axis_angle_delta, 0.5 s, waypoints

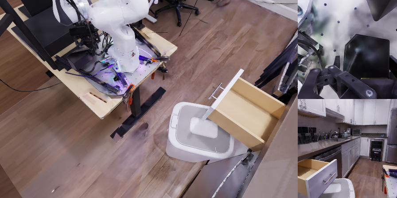R -266 -77 -155, 19 -14 -97, -60 -80 0, 87. Camera 516 -398 626, -30 34 -89, 75 66 0

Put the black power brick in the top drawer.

position: -0.1 -0.1 0.0; rotation: -0.96 -0.29 0.00 0.1; gripper: 8.4
